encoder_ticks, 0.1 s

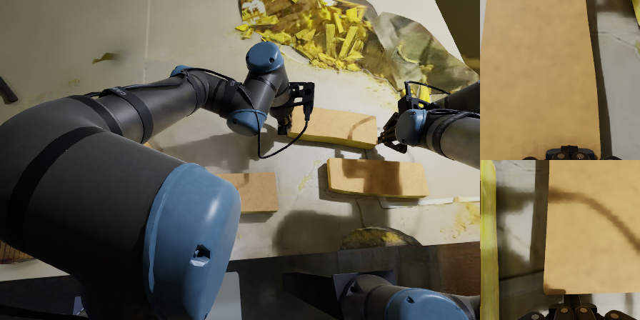R joints -103 -107 -125 -39 112 -90, 443 -452 22, 8 38 -92, 98 -22 0, 0. L joints -116 -127 -94 -43 69 75, 504 -187 21, -9 -38 -92, -97 22 0, 0. Camera 133 20 744, 35 -6 -93, -8 -100 3
879,832,624,1607,3320,1019,0,724,603,979,1562,2835,2901,0

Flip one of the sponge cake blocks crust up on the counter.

880,848,632,1583,3320,1019,0,723,611,988,1545,2835,2900,0
